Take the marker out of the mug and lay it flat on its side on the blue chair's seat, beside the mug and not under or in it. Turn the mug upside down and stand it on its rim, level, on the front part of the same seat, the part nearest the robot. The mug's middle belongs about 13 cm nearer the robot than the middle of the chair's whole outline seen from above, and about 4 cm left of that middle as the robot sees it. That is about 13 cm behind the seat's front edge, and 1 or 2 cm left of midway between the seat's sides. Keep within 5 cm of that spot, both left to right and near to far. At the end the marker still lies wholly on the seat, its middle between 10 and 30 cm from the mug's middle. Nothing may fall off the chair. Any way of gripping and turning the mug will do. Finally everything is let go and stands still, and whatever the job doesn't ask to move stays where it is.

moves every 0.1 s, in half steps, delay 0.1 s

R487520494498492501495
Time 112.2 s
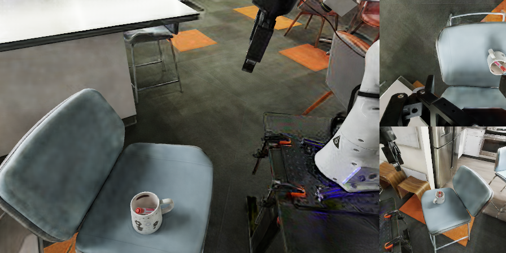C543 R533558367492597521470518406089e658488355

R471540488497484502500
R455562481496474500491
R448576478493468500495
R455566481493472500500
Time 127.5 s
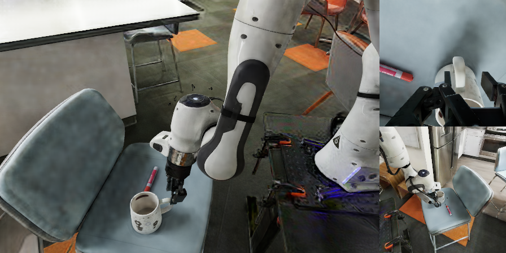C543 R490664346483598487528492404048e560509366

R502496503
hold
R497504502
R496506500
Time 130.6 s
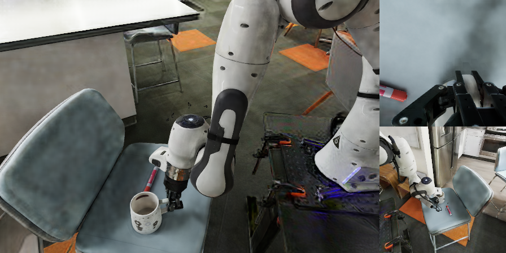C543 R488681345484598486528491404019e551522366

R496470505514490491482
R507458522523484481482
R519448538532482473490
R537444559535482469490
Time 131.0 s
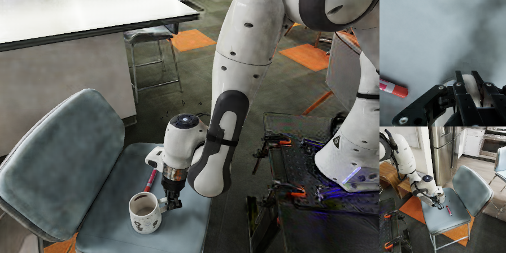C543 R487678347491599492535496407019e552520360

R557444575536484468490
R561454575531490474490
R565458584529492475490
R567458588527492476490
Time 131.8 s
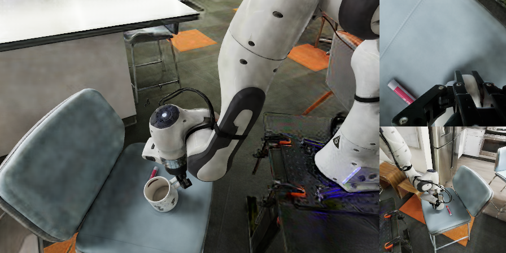C543 R499671368514597520552510415019e558514348

R554454567523496483490
R551452570523496483490
R550448575526494481490
R552444583528494480490
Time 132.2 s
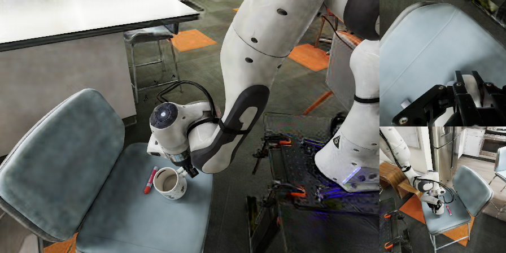C543 R504668377520594529557513419019e559513347

R550440591532492475490
R545436594535490473490
R531442572530492481490
R517440560532490480490
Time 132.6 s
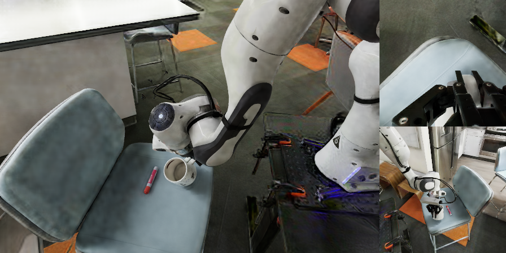C543 R512663391530585543565515426019e560512345

R504436554537486477490
R487436536542484473490
R471440518544482472490
R457450496546480471490
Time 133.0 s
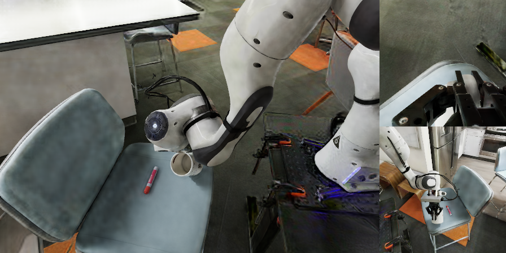C543 R513657395537573557573515434019e560515340

R450458484548478472490
R446466477549478469490
R445472473549478469490
R444476471549478469490
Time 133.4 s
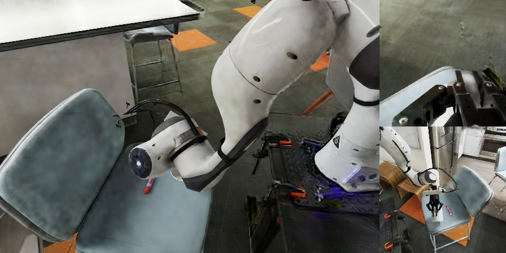C543 R509655391540557572581514444019e558524332

R442478472549478469490
R441480471549476469490
R442484468547476470490
R446496470545478474490
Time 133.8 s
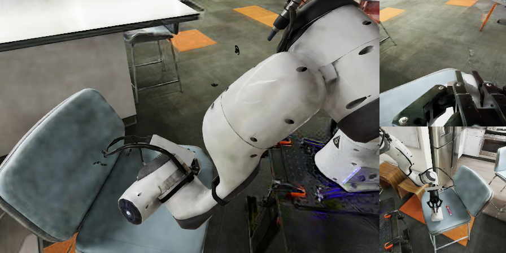C543 R504656384538533586590508457019e555542324

R451504472540482477490
R457508477536484482490
R463508486528488487490
R466508488524488490490
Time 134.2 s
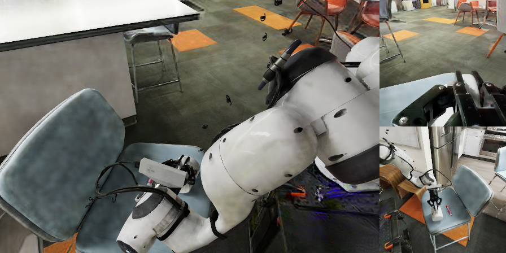C543 R500657379534515593594502465019e555557320

R469508491521490492490
R470508490520490494490
R472512494515492498490
R476516496511492503490
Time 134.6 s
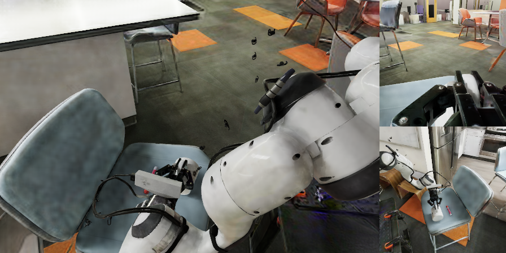C543 R498658377532506595595498468019e556565319

R479516501508494505490
R481516503504494507490
R482514505504494507515
R483512506503494508515
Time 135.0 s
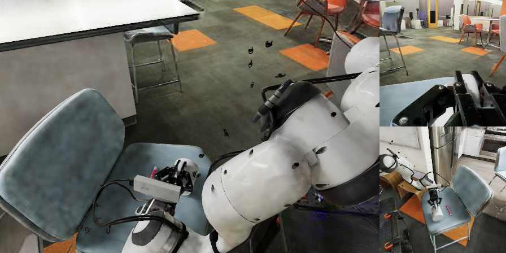C543 R498659376531503595595497469019e556569319

R483514506492496510515e490484514
R484506505487496513507e487454513
R483494503471498518500
R488480503460500523500
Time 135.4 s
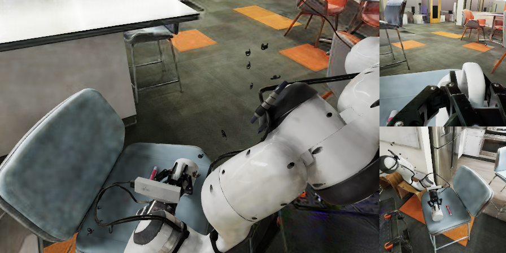C543 R496664377529509595596496471034e555566320

R493474500450502526500
R502476499446504527500
R512476497445504525500
R519478497445504525500
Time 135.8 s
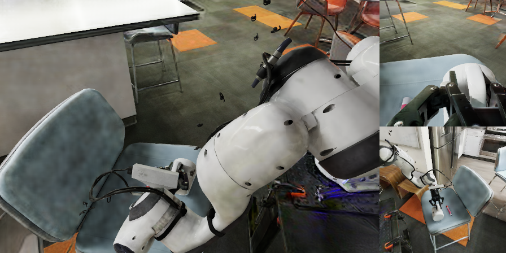C543 R493665378527536590596497473034e553550324

R523478495445506525500
R525478494445506525500
R526478493444506523500
R526478493445506521500
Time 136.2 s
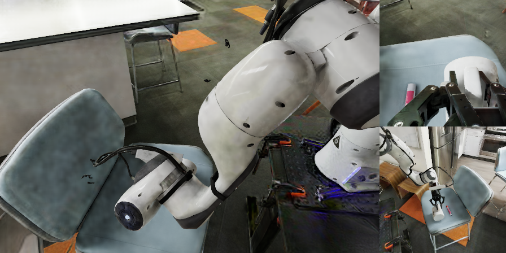C543 R492665378522561576596499473034e554532332

R526478493443506519500
R525478491442504517500
R527478490442506517500
R526478488442506517500
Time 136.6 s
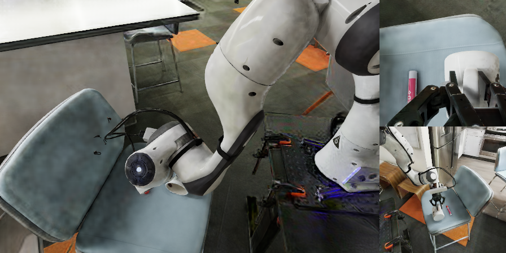C543 R492666377516581556596500473034e556520343

R524476490442504517500
R523476488442504517500
R521476489444504516500
R520474490444504516500
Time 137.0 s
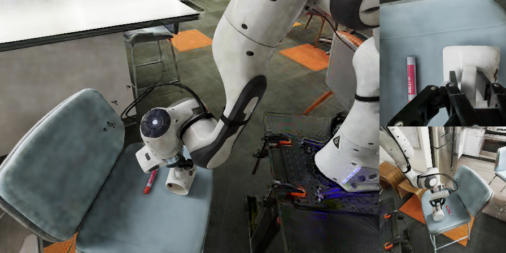C543 R493666376509595530596500472034e558512357

R518474491444502516500
R516476492447502517500
R516476495455502514500
R514478496461502513500e536482605
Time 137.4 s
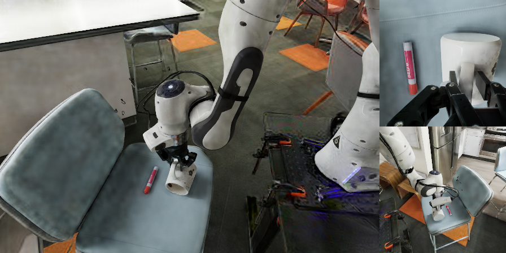C543 R493666376502600505596499471034e560509372

R515480493476500508500
R514482491487500506500
R512486490
R513488487
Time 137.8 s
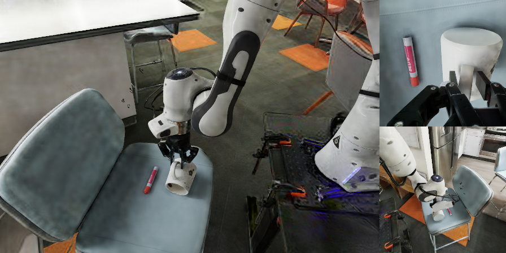C543 R493664376498600492596500471034e563508384

R512488490
R514488496
R512488500
R510490501
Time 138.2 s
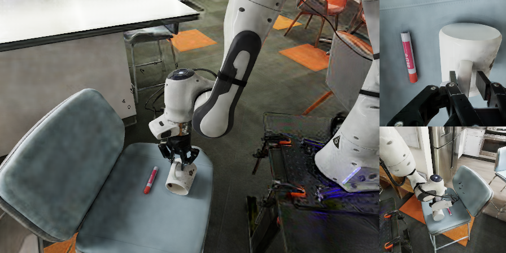C543 R494664375497600491596500471034e563508384

R506492501
R504496502
hold
hold
